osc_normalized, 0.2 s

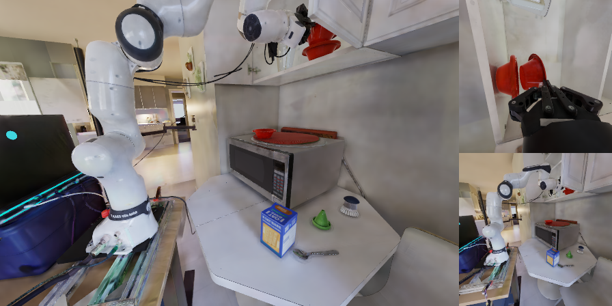R 767 161 826, 89 39 24, -22 -8 97, 5. Camera 300 -513 490, 13 95 -27, 99 -15 -4

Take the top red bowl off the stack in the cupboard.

[-0.001, -0.001, 0.050, 0.000, 0.000, 0.000, 0.92]
